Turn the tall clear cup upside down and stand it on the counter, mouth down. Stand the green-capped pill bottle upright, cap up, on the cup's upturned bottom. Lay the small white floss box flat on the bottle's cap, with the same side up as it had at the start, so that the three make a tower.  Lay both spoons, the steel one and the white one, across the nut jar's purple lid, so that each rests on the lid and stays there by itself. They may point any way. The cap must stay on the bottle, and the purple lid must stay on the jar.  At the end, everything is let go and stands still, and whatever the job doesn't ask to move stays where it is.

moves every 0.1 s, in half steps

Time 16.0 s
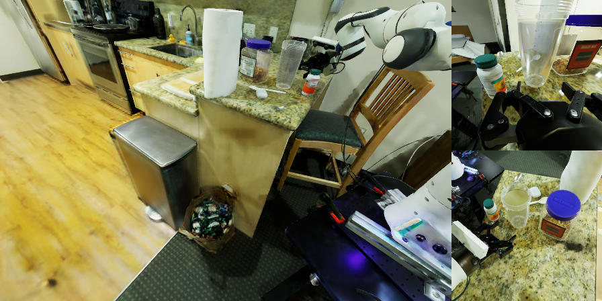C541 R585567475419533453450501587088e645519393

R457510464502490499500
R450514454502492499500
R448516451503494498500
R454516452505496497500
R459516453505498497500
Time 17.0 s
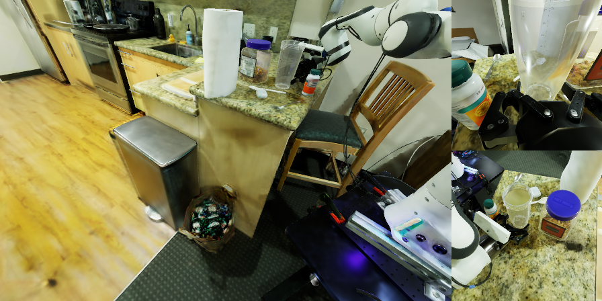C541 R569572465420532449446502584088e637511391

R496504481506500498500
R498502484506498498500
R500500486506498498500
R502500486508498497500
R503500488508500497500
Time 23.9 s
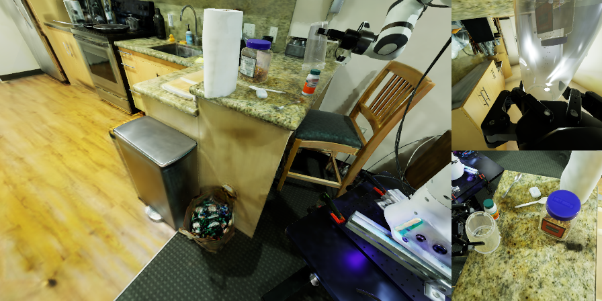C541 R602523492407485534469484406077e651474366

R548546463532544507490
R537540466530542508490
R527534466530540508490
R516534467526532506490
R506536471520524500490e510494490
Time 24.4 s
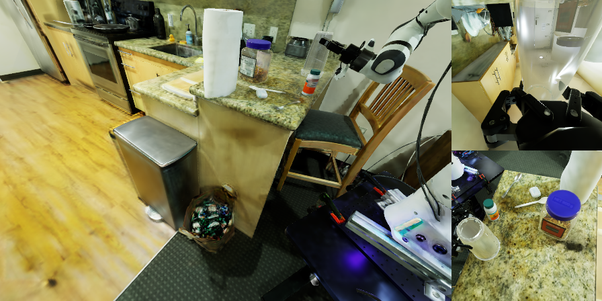C541 R609530491419470551448495415077e652472364

R501532474513516498490
R500528480510510497490
R500528483507506495490
R498530487505504497490
R495532486504504495490
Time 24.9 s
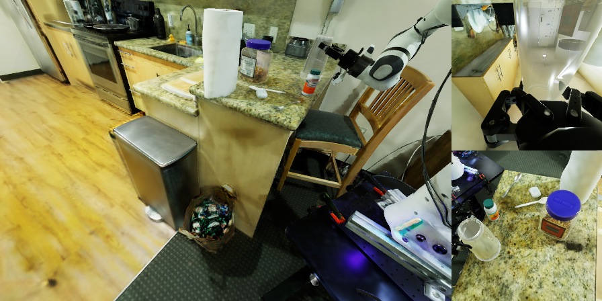C541 R609533489422468553445497417077e653473365

R495534486505504497490
R495532486504504495490
R496526488504502495490
R496520488504502495490
R496516488504502495490
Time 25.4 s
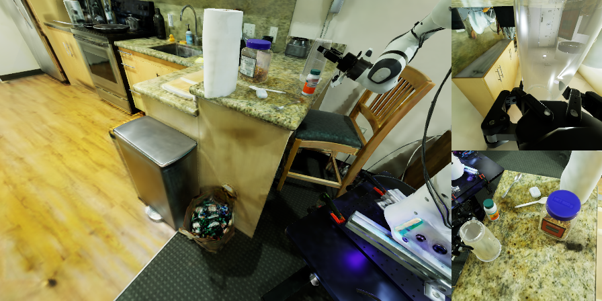C541 R609536489422467554444497417077e654474366

R496514488504502495490
R496514488504502495490
R496514488504502495490
R496512488
R496510491
R497506492
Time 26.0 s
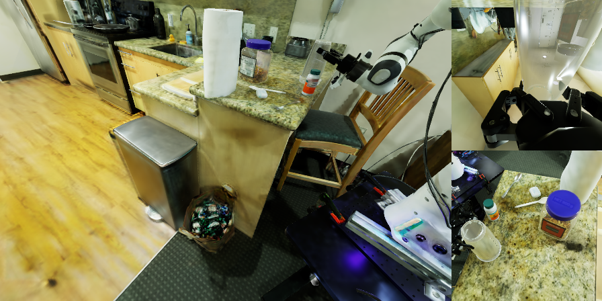C541 R609538488422468554443499418077e654474366

R498502494
R498498497
hold
hold
hold
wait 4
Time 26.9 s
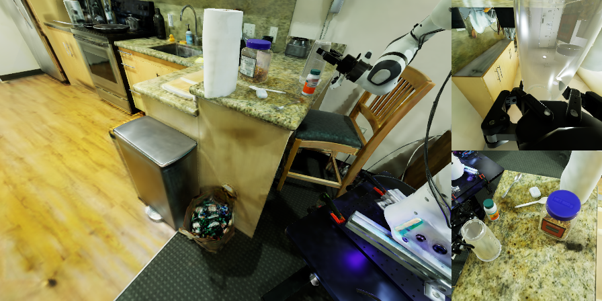C541 R609538488422468554443500418077e654474366

hold
hold
hold
hold
R503502500500500500514
R503502500500500500511
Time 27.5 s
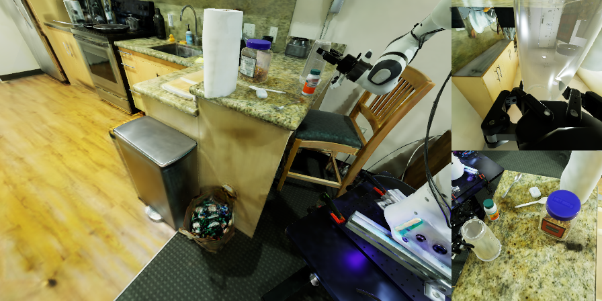C541 R609537488422468553444500417080e654474365

R501502502500500500511
R500502500500500500505
R510502493
R521502485
R537498473
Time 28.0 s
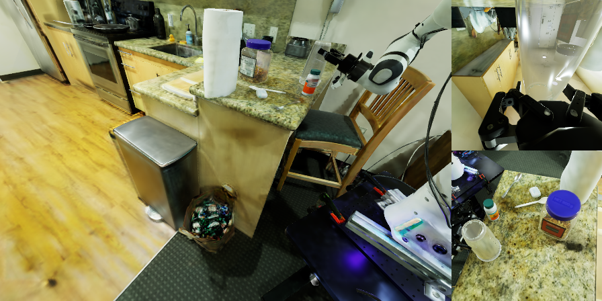C541 R610537487422468554443500418088e654473365

R550492464
R562488456
R569486448
R553488454490500493500
R535492463483502483500
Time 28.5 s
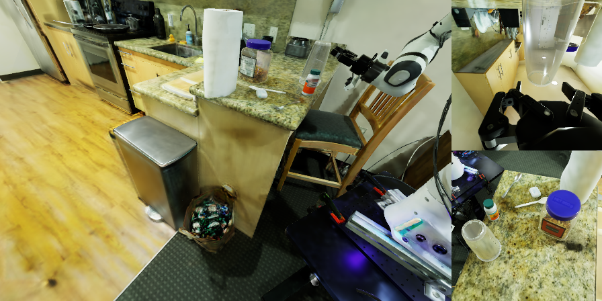C541 R620536481422469554443501418088e657471361

R521492460475504471500
R514492458469506463500
R513488446467508460500
R512484437465510458500
R507486431465510458492
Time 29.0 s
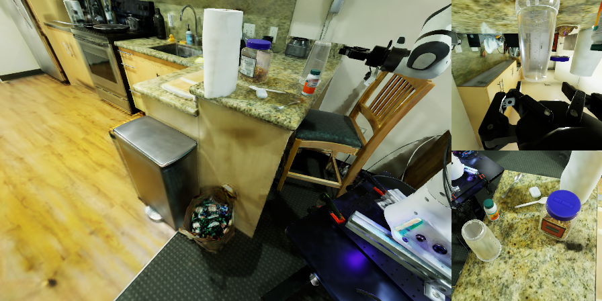C541 R625535472419499559441499419087e651460343

R500490428465510458492
R492496427467510460495
R483500428467510460500
R470508428467508460500
R463512428467508460500
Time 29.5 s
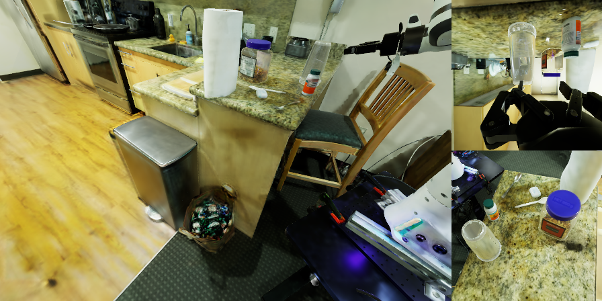C541 R623535459426534558438498422080e643455322

R454520429468508462500
R450526430469508460500
R445534434470508462500
R443536437472508464500
R456528455479508473500e489504457
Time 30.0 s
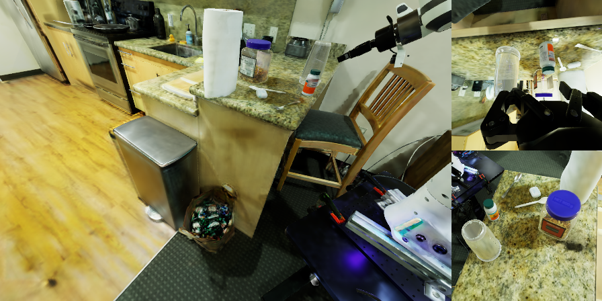C541 R614542446440562550436499423080e636454308

R461526466481508477500e493504470
R467524474483506480500
R469524480484506482500
R471520487490506485500
R473518497493504490500
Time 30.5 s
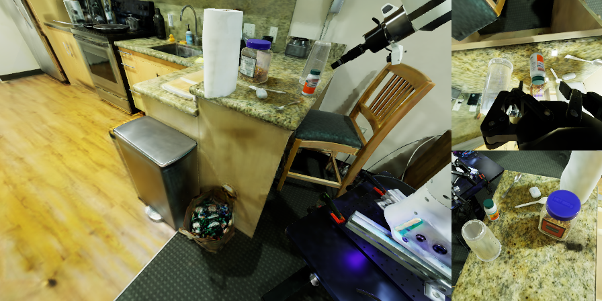C541 R608547441450574544434500425080e634455304

R477514506497504495500
R481514511
R482514516
R481516518497504500500
R478518521
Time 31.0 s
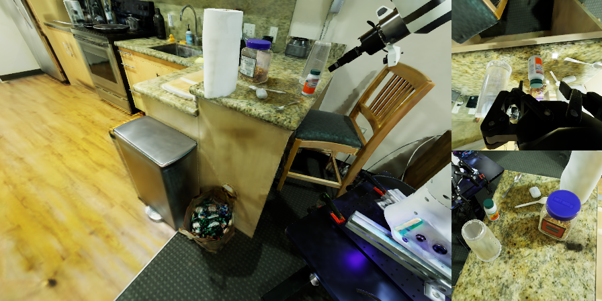C541 R607549440452576543433500425080e634455304

R478516521
R481510521
R482504520
R484500519
R484498519
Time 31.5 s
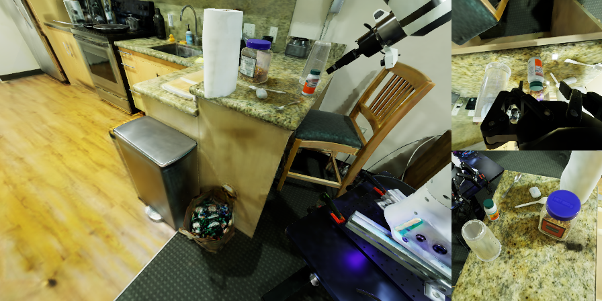C541 R606551440452577543433500426080e634455306

R484498519
R484498519
R489500515
R495500511
R499500506
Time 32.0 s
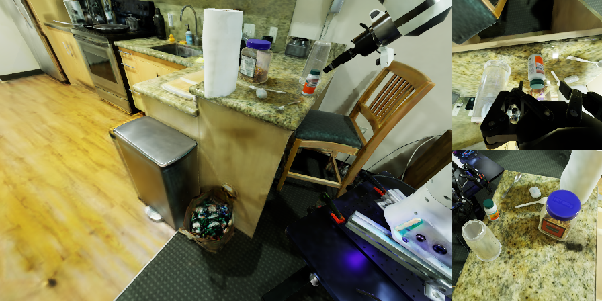C541 R604551443452577543433500426080e634455308

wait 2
R503496498
R503498498
R503498498
R502498496
hold
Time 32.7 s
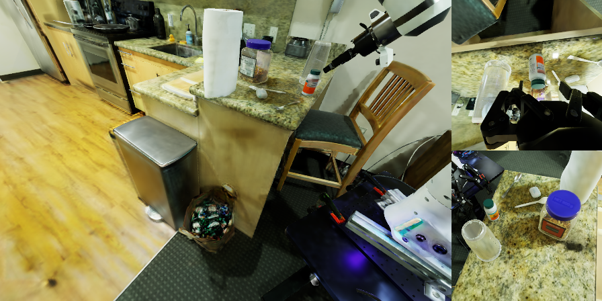C541 R604551443452576543432499426080e635454309

R500498497
R499498496
R487522509
R475546520
R464568533
R459584542
R460576543
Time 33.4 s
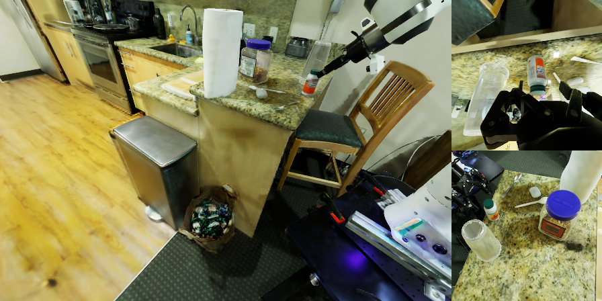C541 R600559445452576544431499427080e635454315

R464564543
R473546539
R479532532
R486520525
R488512518
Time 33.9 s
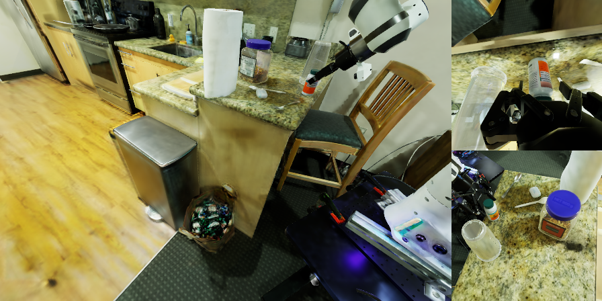C541 R597566450452577543432498427080e636455326

R492508513
R493506510
R493506507503496498460
R493506507500496497460
R496506505500498497460
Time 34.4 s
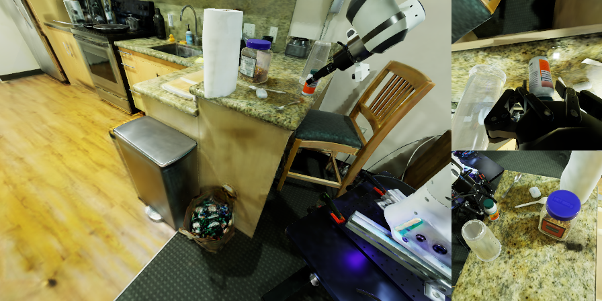C541 R595566451452576543433499426061e636455327

R501504504499500498460
R504502502499500498460
R504502499499500498460
R504490499499500498460
R504478499499500498460
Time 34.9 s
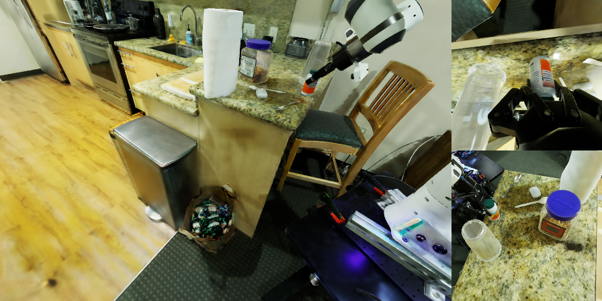C541 R595566451452577543433500426051e636456328

R504446499
R503412498
R500418493
R500436486
R500464480
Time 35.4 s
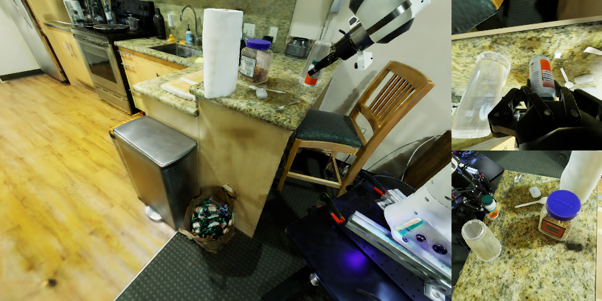C541 R595557454453577544433502426051e635455324

R502482479495500503490
R503492480
R504498485
R502500489
R501500494
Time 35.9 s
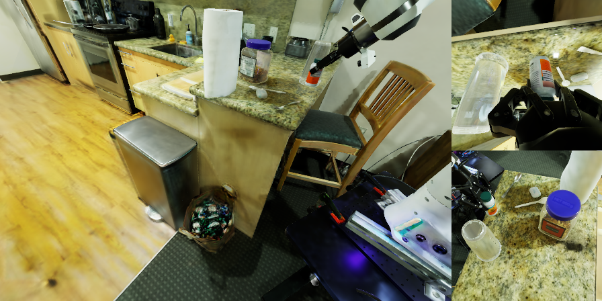C541 R595555451453577543433500426051e635455320

hold
hold
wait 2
R501470512500502500490
R504442519502504499490
R504402527500506497490
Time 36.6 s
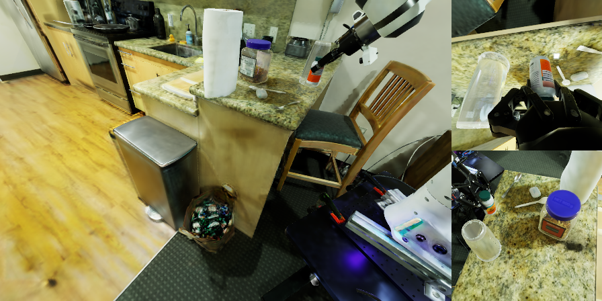C541 R596552452454578543432500427051e635454318

R503372532500508497490
R503356532500508500490
R505352531500508500490
R508356536500506500490
R513362545500506500490
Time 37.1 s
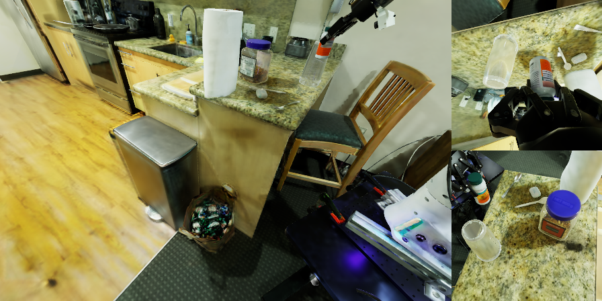C541 R598526456458579545429502430051e634454312

R520376569
R528392591501504504490
R531426608500502507490
R530458618499500508490
R526482622499498508490
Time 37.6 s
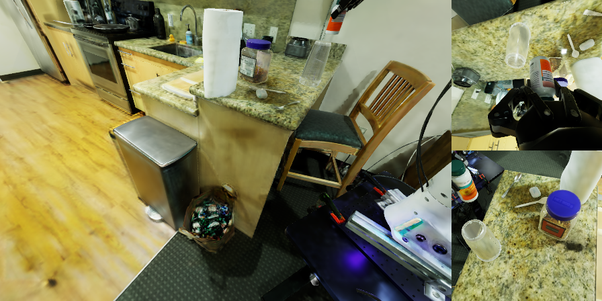C541 R605508467460578547426503433051e636454317

R522500624499498508490
R518506618499498508490
R514508606500498507490
R505506583500498507490
R499514564500498507490
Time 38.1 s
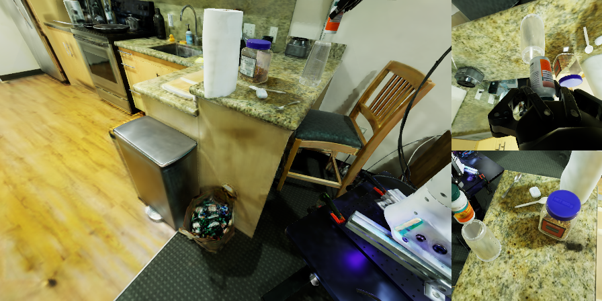C541 R611510482458578547426501433051e640456332

R495522548
R493526539
R493520535
R493518532
R493516532506498501490
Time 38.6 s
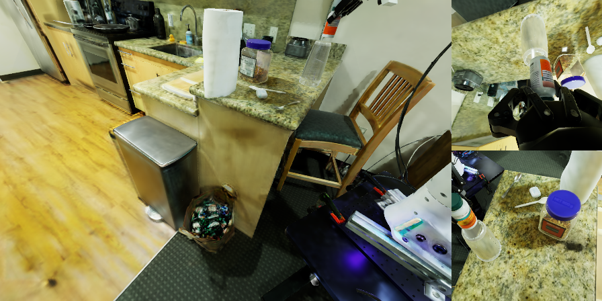C541 R611514484457578545426498433051e641457336

R492518530506498501490
R492520530506498501490
R492524530507498503490
R491524529508498501490
R490518527508498501490
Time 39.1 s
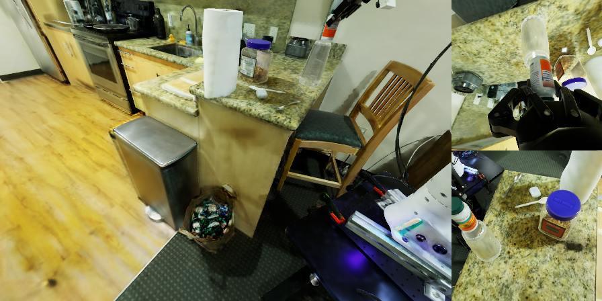C541 R611517485458579545426498433051e642457337

R489514525508498501490
R487508524508496501490
R487508524508496501490
R487508524508498501490
R487508524508498501490
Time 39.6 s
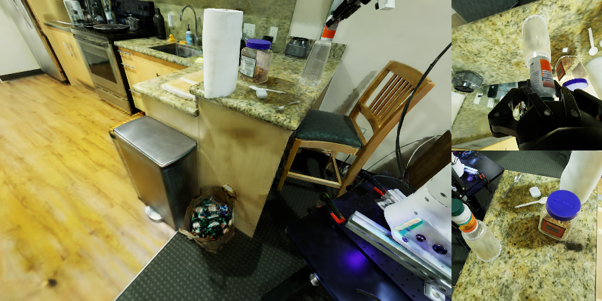C541 R611517486458578546426499433051e642458337

R488508521507498503490
R490506514
R493502507
R495496503
R498494501
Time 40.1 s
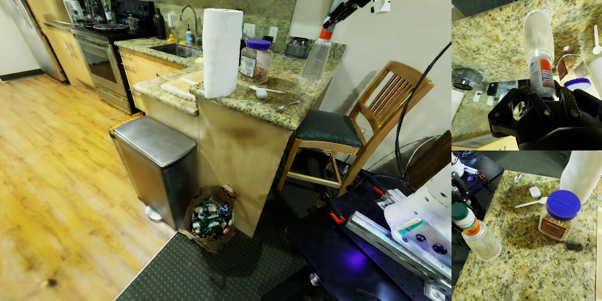C541 R610519488457577547426500432051e642458339

R498496501
R500496500
R500496500
R500496500
R500496500
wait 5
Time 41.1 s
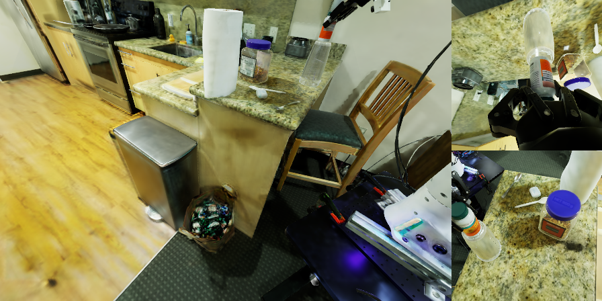C541 R610518488457577547426500432051e642458339

R500500497498500501524
R500502497498500501524
R500502497498500501524
R500502497499500498516
R504490495499500498506
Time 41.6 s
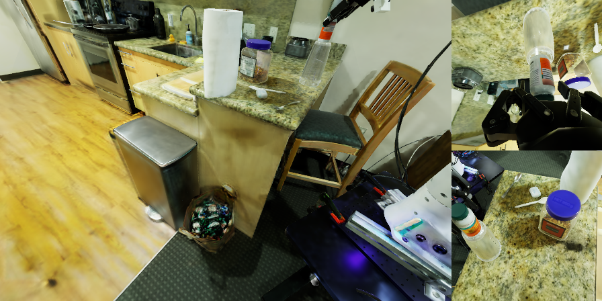C541 R610518488456576548426500432075e642458339

R507478490
R513458483
R518444477
R523430471
R527422466494504499500
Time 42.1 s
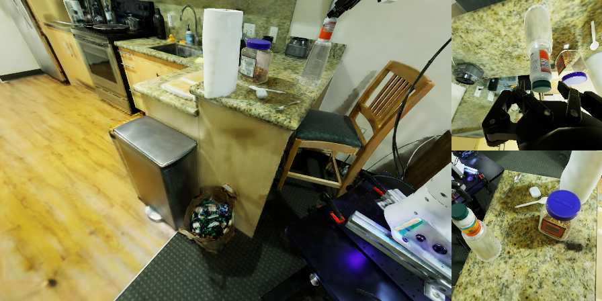C541 R611508487456576548427501432075e641457336

R512434447490516497500
R494448430488526494500
R486470432487526492500
R470494423487526489500
R459514419489528488500
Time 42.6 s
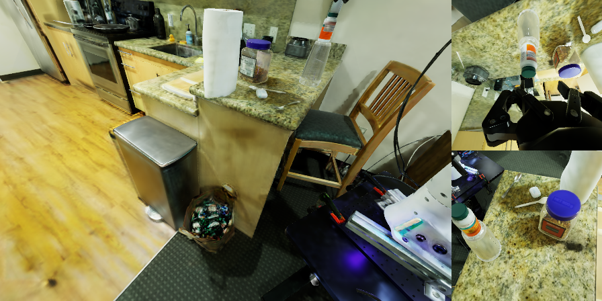C541 R607498478462578550420499440075e638455327

R453526413489528488500
R467526433493524490500
R468536444496524491500
R467548454497524490500
R459560456497526490500
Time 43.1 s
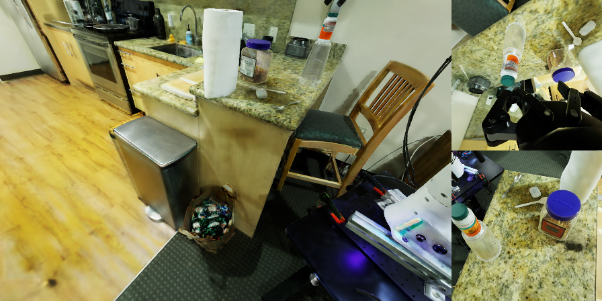C541 R597502467471582549413499450075e634455318

R468550466499520491500
R467554467500520493500
R467558472498522494500
R460568472497522492500
R469554478500518493500
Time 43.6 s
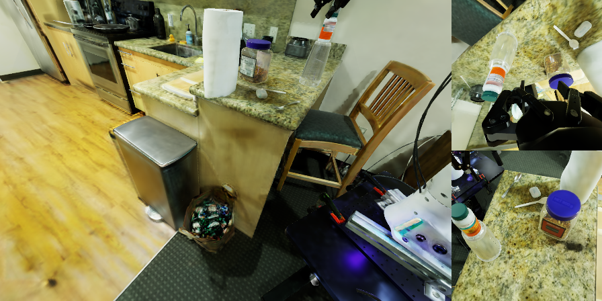C541 R586512462477585548409499459075e631455316

R468556479500518493500
R469560480498518494500
R463570480498520494500
R473556487499516496500
R469560488499516496500
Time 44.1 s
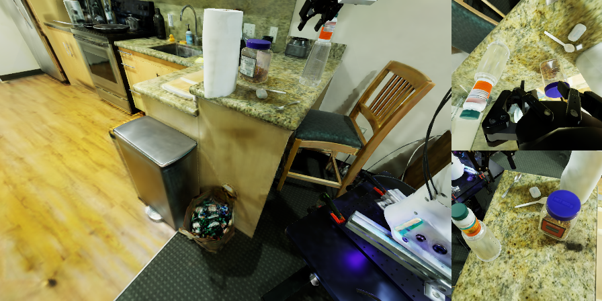C541 R577522456483586547406500466075e629455316

R466562487498518497500
R458570486498518497500
R469556490498514497500
R466558487498514497500
R462558485499516498500
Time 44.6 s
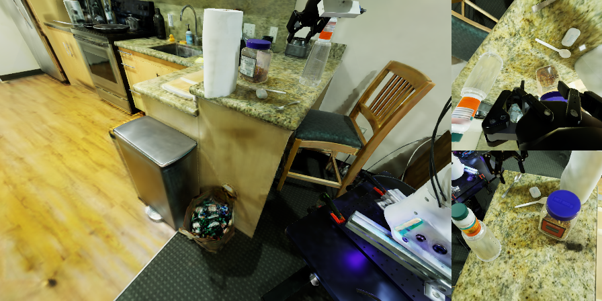C541 R569532452488588545404500474075e628455319

R453566479497518500500
R464554484499514498500e507502530
R463554482499514498500
R456556480497514500500
R446564472496516501500
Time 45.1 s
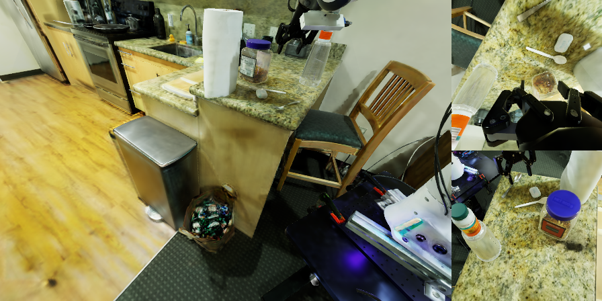C541 R561541447493590544402501482075e629456323

R455554475496512501500
R453554472496512501500
R452554468496512501500
R445558461494514499500
R455546468494512499500
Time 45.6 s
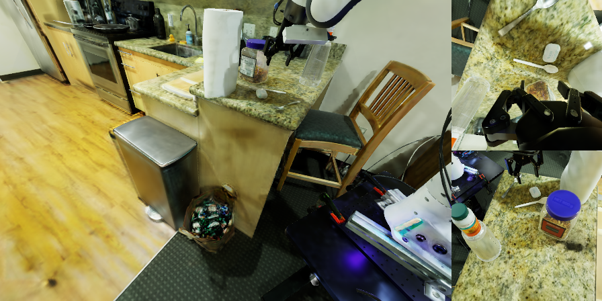C541 R551551441495591541401500488075e630457330

R457544467494512499500
R461538473494512499500
R463536472494512499500
R465534476494510499500
R473526483496508498500
